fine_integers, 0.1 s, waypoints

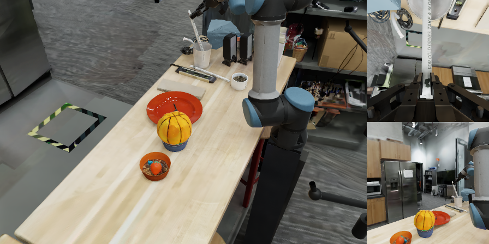R 604 -370 283, 69 10 -71, -14 99 0, 12. Camera -32 1098 1051, 31 -66 -68, -90 -43 0
60379,-37019,28310,-1729,23593,650,1220

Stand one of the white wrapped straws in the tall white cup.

59674,-37119,25134,-1616,23550,638,21
